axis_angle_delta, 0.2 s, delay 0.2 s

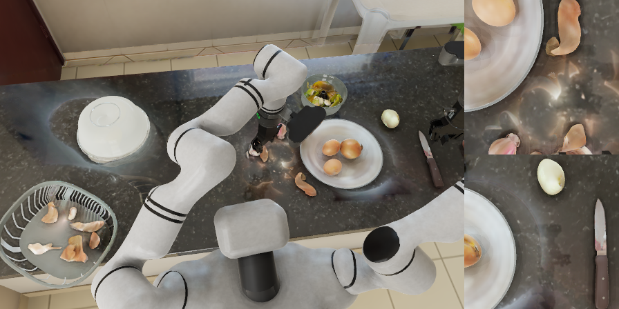R 273 -478 163, 0 -1 -100, -12 -99 1, 20. L 366 -85 86, 16 -4 -99, -60 79 -13, 38. Camera -137 69 883, 52 -7 -85, -13 -99 0

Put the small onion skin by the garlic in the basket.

right position: 0.0 0.0 0.0; gripper: 2.0
left position: 0.1 -0.6 -4.8; rotation: 0.46 0.89 0.01 1.1; gripper: 3.9
